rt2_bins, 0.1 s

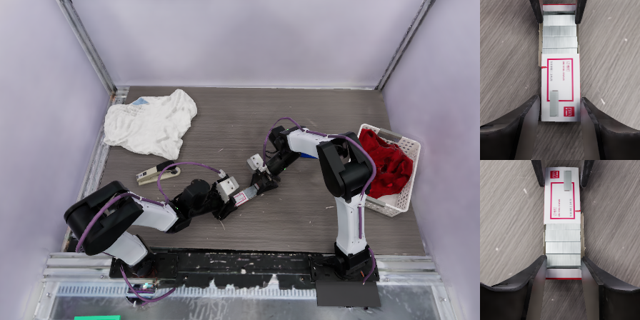R 259 -40 31, -45 72 -53, 85 52 -1, 37. L 210 40 26, 45 -75 -49, -86 -51 0, 41. Camera -166 -1 948, 50 2 -86, 1 -100 -1

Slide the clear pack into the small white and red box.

0 128 128 128 128 129 128 181 128 128 128 128 128 128 148
